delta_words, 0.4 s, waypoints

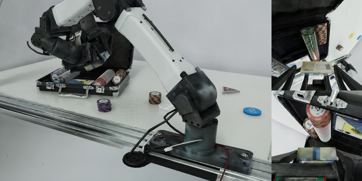R -145 220 927, 52 47 71, -84 42 34, 64. L -135 202 991, 32 89 -32, 85 -42 -33, 93. Camera 318, 0 32 95, 100 -1 0

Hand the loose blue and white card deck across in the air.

R right 5 down 1 near 3 tipnear 2 close 40 L left 8 up 32 away 1 tipright 1
